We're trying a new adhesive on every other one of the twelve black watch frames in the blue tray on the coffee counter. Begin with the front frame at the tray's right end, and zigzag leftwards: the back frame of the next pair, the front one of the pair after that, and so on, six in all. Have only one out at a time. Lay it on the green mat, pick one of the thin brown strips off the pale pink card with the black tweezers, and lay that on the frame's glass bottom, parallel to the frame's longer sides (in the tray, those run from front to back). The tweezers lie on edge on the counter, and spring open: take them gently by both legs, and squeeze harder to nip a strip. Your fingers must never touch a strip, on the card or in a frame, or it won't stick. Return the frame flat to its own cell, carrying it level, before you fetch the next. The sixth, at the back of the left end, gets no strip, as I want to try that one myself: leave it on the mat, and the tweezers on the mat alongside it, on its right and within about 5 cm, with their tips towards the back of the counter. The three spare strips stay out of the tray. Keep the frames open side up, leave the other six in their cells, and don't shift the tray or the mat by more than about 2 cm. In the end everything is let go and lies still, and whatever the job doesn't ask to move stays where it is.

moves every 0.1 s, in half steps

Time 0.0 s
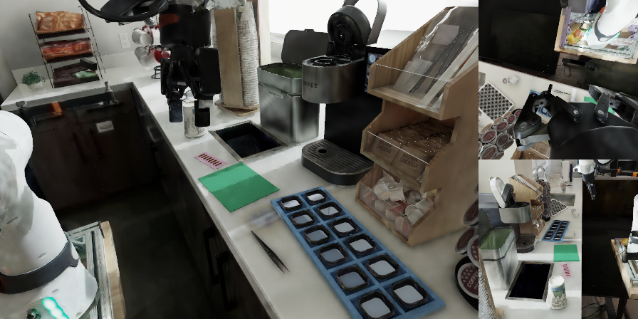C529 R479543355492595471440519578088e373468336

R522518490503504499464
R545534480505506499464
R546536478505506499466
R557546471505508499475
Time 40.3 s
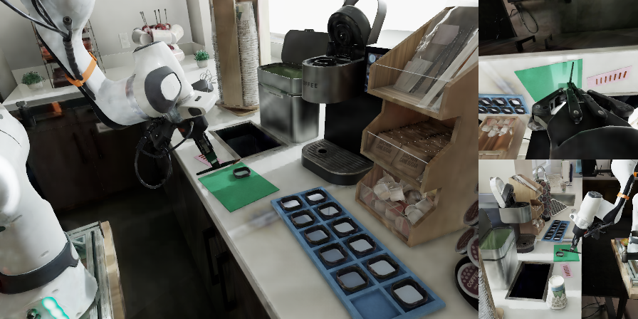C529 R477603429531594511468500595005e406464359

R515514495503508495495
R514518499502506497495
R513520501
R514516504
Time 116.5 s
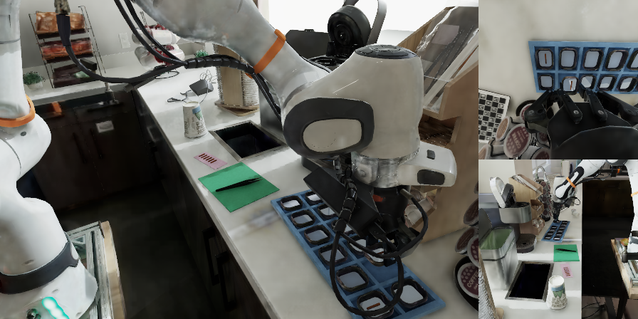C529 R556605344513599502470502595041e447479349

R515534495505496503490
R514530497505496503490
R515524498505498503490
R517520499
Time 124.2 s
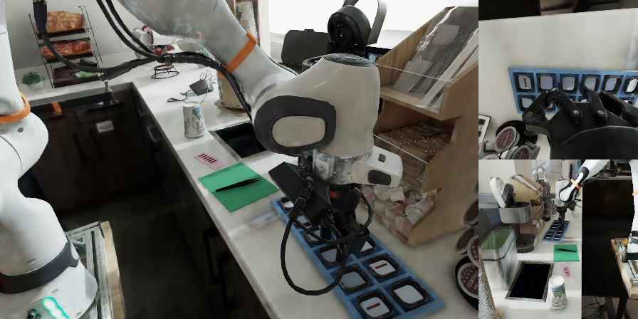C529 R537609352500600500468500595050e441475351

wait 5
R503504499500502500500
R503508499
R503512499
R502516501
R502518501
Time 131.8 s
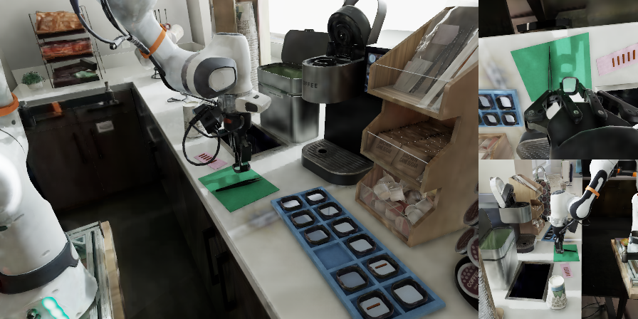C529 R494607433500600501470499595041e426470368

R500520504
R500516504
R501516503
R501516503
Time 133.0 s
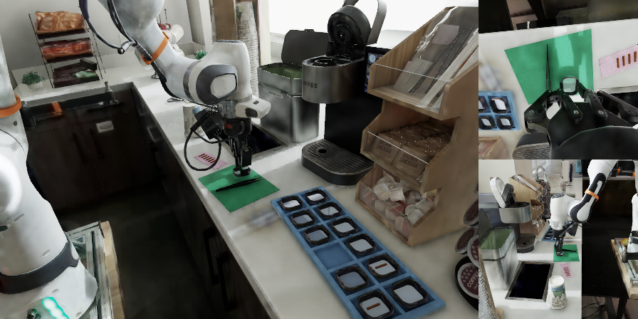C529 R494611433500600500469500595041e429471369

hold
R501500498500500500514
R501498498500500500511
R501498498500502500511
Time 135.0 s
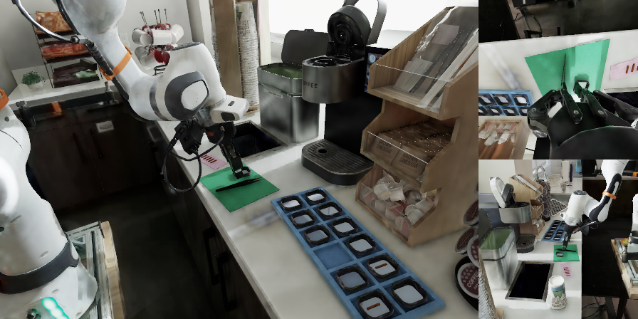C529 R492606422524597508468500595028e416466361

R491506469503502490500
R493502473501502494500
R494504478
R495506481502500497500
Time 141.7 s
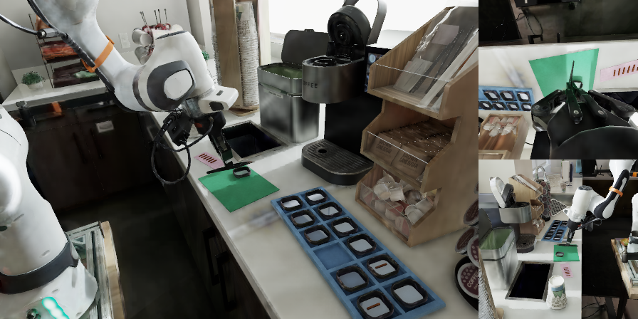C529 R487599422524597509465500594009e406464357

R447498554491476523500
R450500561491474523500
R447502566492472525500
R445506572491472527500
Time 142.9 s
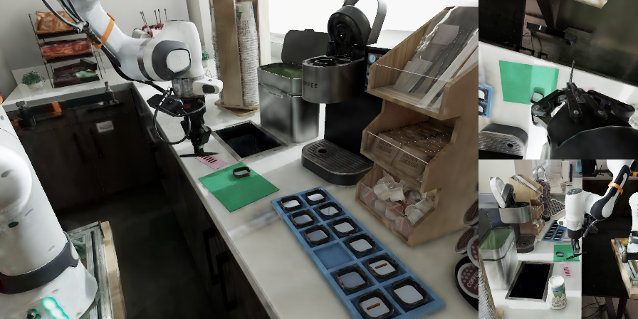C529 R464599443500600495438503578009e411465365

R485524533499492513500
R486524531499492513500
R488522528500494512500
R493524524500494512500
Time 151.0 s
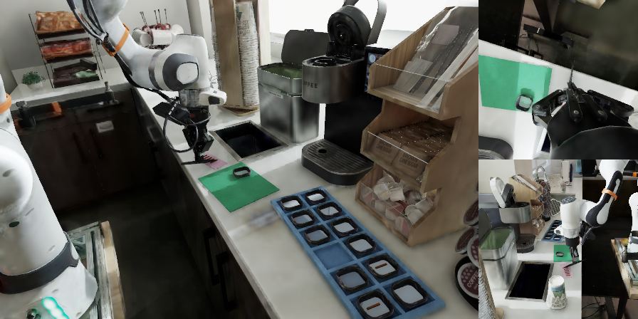C529 R462607447493600494435500576006e418468371

R499458497
R501448498504500498495
R508452495506504494495
R513458489510510492494
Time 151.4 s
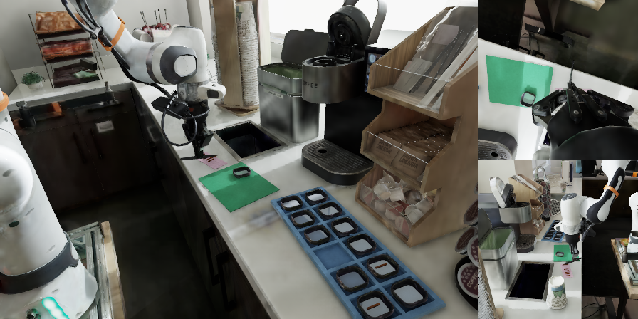C529 R463603447494600494435501576006e416467370

R523472474513518487495
R531482463518524481494
R545488452523528474495
R552490445524530468495
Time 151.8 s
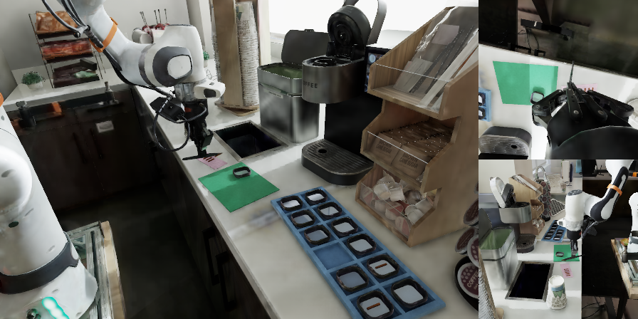C529 R467601443503600501444501583006e411465365

R556490441523532465495
R555488440523532462495
R549488445522530464495
R546488451519528467495
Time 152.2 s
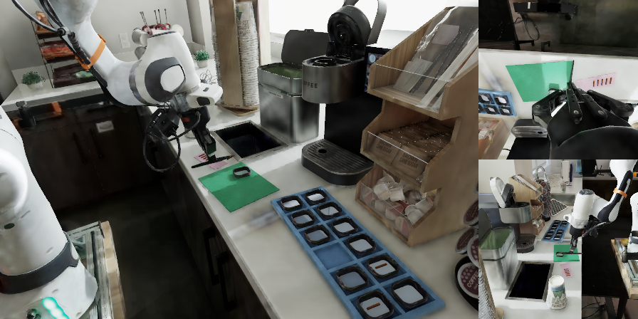C529 R475601435521597508458501591006e408464360

R537498461516524473495
R529506471513520478495
R520508482511514486495
R514512492509508489495
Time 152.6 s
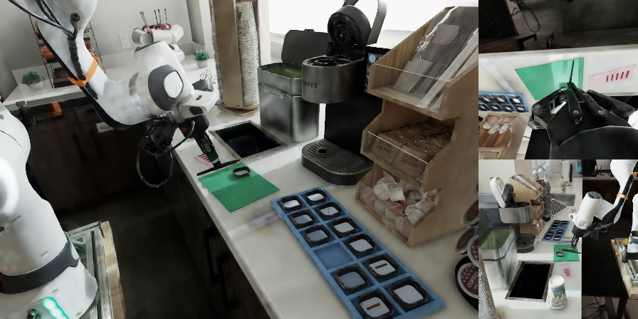C529 R478603429532594509467502594006e407464359

R511512502509504493495
R510516506508504495495
R509518508508502498495
R509512512507502500495
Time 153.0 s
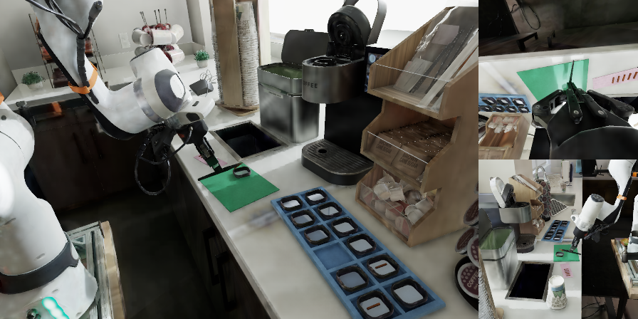C529 R479605427536593509470503595006e409464360

R511512516506500501495
R511512521506500501495
R511510521506498501495
R509506520506498501495
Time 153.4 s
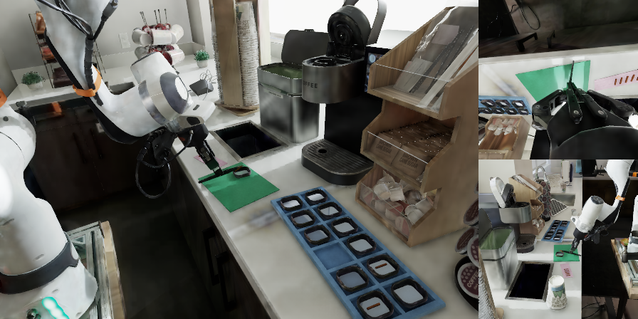C529 R479607427536593509471503596006e411465361

R510502518506498501495
R510498518506498501495
R509496517506498501495
R509496517506498501495
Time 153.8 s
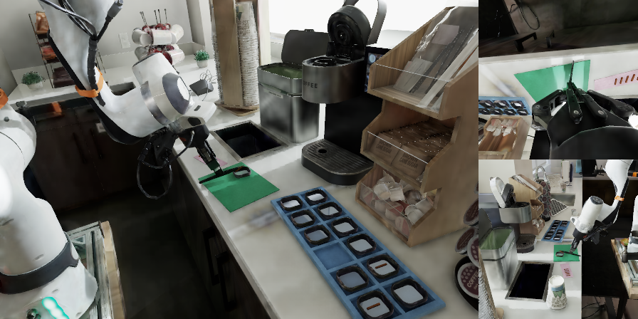C529 R480608428536593509470502596006e413465361

R508498514
R504500509
R501500505
hold
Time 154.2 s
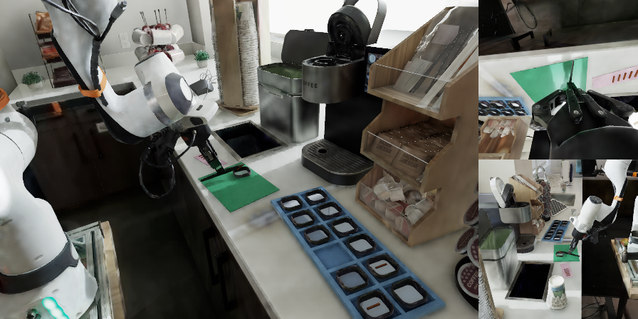C529 R480607429535593511470500596006e414465361

hold
hold
hold
hold
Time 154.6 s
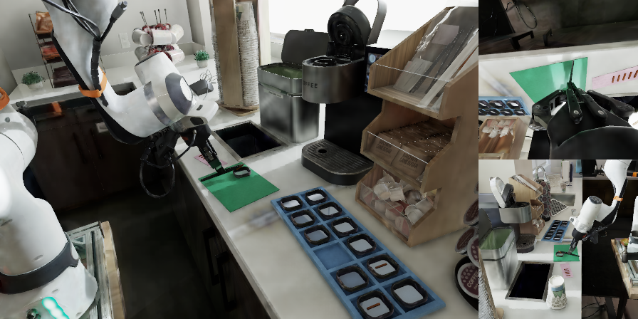C529 R480607430535593512470500595006e414465362

R501502498
R501506498
R501508498
R500512500
R500512500
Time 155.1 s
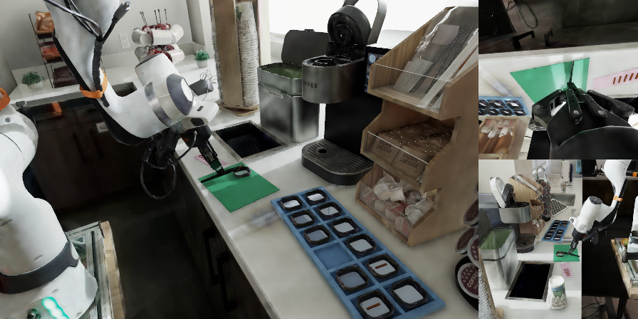C529 R480608429535593511468500595006e415465362

R499510502
R501508503
R501504503
hold
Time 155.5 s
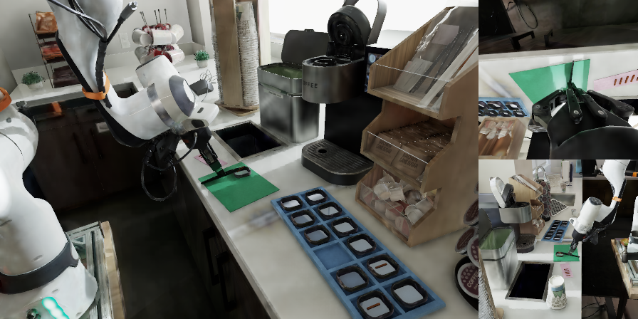C529 R480609429535593511468500595006e416466362

hold
R499502502503504499514
hold
hold
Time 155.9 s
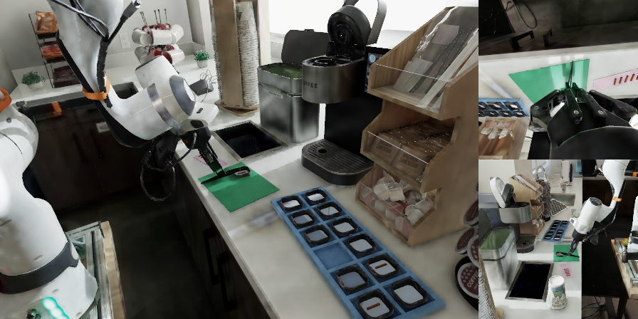C529 R480609429535593512470500595017e416466362

R500502500500502500494
R503500499500500500488
R503500499500500500490
hold
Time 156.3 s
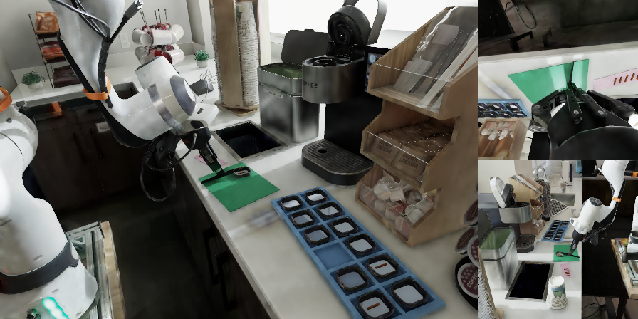C529 R480609430535593512470499595007e417466362

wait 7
R498488499
R498478499
R501470498
R499466495
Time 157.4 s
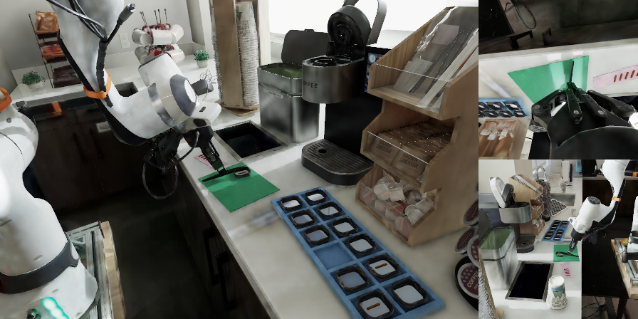C529 R481609430534593512470499596007e416466362

R508468479496498502500
R517472464496498507500
R528482449494498510500
R531492444494498510500
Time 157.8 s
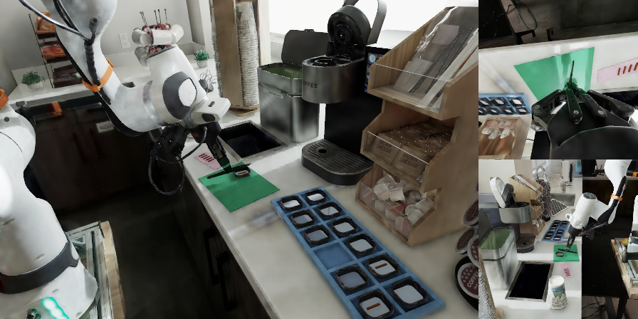C529 R487605427531594512470498595007e414465361

R525500447492498509500
R515508455492498509500
R506514466492498509500
R501516475494498510500
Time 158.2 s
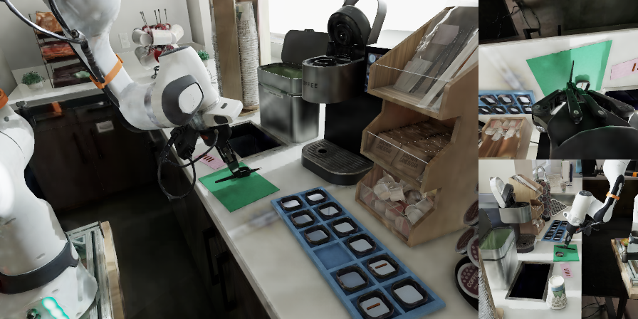C529 R492605421529595511470498595007e414465360

R497516482494498510500
R496518488495498509500
R492520493494500506500
R493520496494500506500
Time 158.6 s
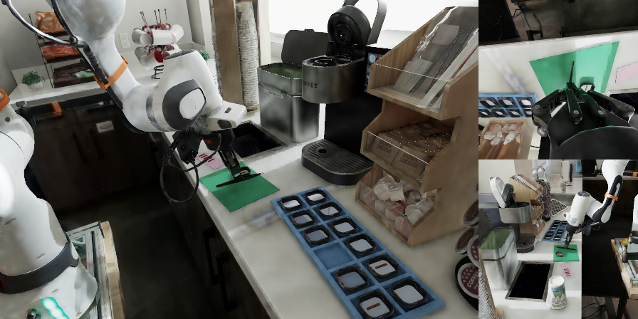C529 R492608419526596510469498595007e417466360

R494520499495500504500
R496518500
R497512501
R497508501
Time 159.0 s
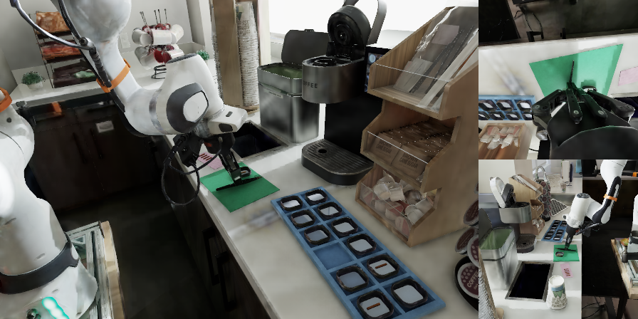C529 R492610418525596509469499595007e419466361

R497504501
hold
hold
hold
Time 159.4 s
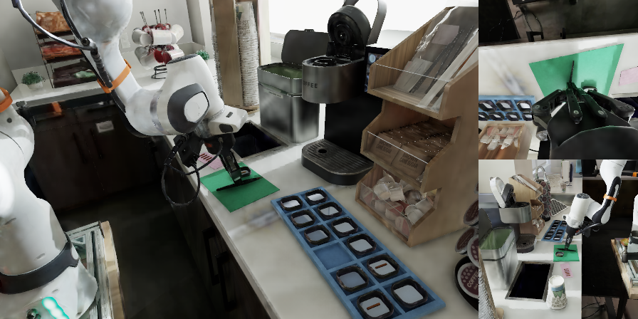C529 R492610418525596509469499595007e419466361

hold
hold
hold
hold
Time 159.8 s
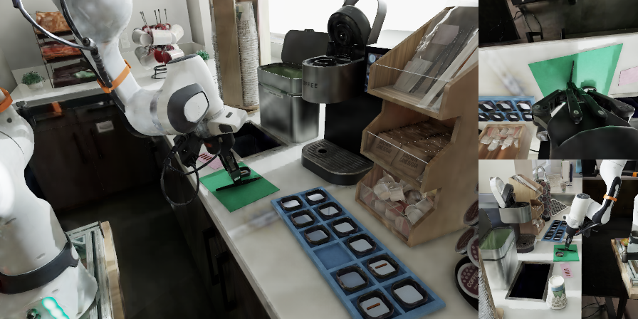C529 R492611418525596509469499595007e419466361

R498498499499500502517
R499496497499500502517
R501496498499500502514
R498494499499500502506
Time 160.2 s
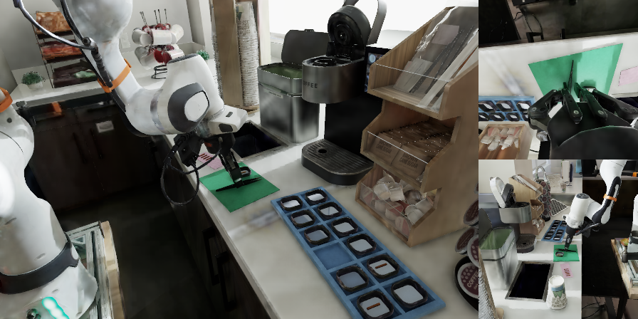C529 R492610418525597508470500595024e419466361

R498480499
R498468499
R498458499500498500532
R496452500500496500532
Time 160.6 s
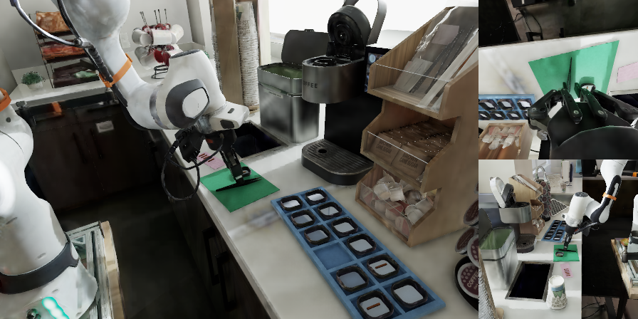C529 R493608419524597508471499596030e417466361

R495456509497496505530
R496464519496496511521
R501474538493496519512
R503484553492496525500
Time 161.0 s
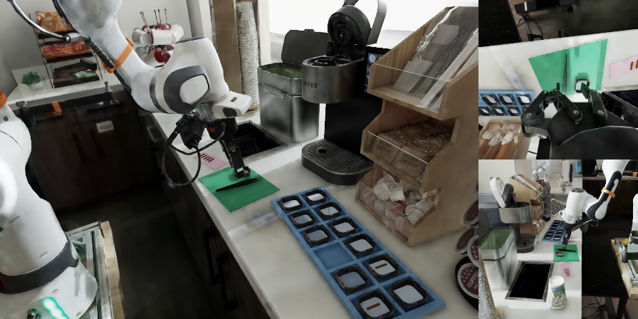C529 R492603422519598505471501596056e415465361

R503494546494496522500
R506508548497496521500
R504520544497496521500
R504522540498496522500
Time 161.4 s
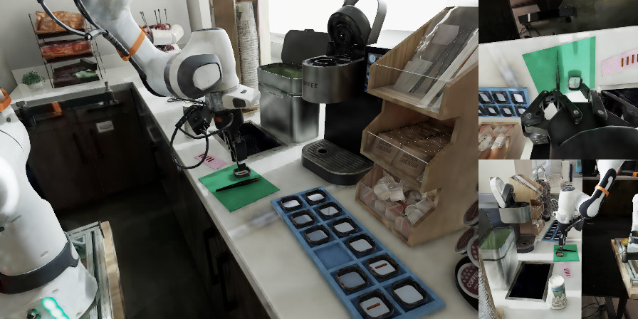C529 R493602427511599501470502596056e418466363

R504524537499496518500
R502524532501496514500
R499522525502496513500
R497520521502496513500
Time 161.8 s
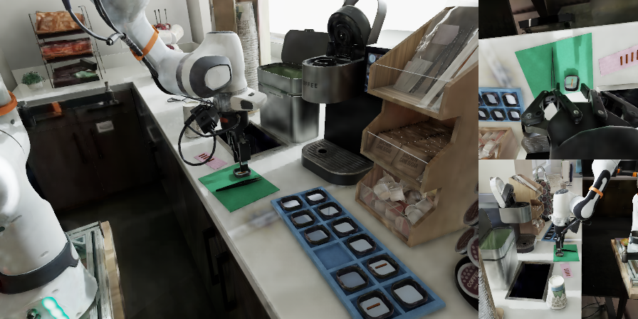C529 R494606431504600499470502595056e424469366

R496514519503496511500
R497514517502496508500
R496516514502496508500
R496514511503498507500
